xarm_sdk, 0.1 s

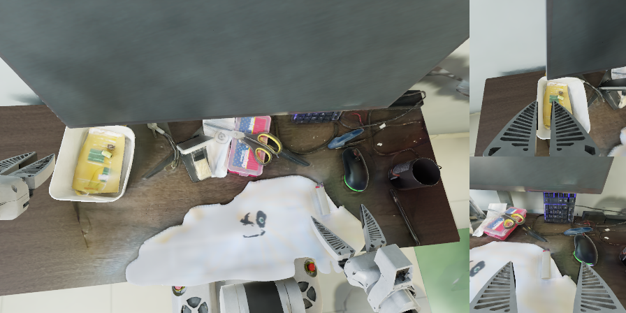R 439 -173 74, 83 9 -55, 11 -99 1, 119. L 588 438 205, 57 -12 -81, -19 -98 1, 25. Camera 398 158 772, 28 -14 -95, -11 -99 11
right.set_servo_cartesian([438.8, -173.0, 73.5, 179.4, -56.5, 7.0])
right.set_gripper_position(842)
left.set_servo_cartesian([588.4, 437.7, 204.6, 179.6, -35.8, -10.9])
left.set_gripper_position(178)

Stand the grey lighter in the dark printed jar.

right.set_servo_cartesian([438.9, -172.0, 72.7, 179.6, -56.3, 7.0])
right.set_gripper_position(822)
left.set_servo_cartesian([588.6, 437.7, 204.7, 179.6, -35.9, -10.9])
left.set_gripper_position(187)
